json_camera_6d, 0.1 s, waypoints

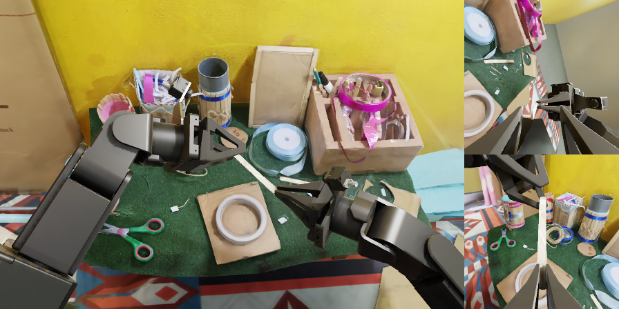R 82 62 650, -85 -31 43, 51 -71 49, 7. L 0 -6 627, 90 11 43, 44 -25 -86, 42. Camera 738, 6 -54 -84
{"right": {"position": [0.082, 0.062, 0.650], "rotation": [-0.157, -0.633, -0.758, 0.505, -0.711, 0.489], "gripper": 0.007}, "left": {"position": [0.000, -0.006, 0.627], "rotation": [-0.015, -0.963, 0.269, 0.444, -0.247, -0.861], "gripper": 0.042}}

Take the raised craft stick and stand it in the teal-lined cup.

{"right": {"position": [0.083, 0.062, 0.649], "rotation": [-0.153, -0.632, -0.760, 0.503, -0.712, 0.490], "gripper": 0.000}, "left": {"position": [0.000, 0.000, 0.637], "rotation": [-0.018, -0.959, 0.282, 0.461, -0.258, -0.849], "gripper": 0.042}}
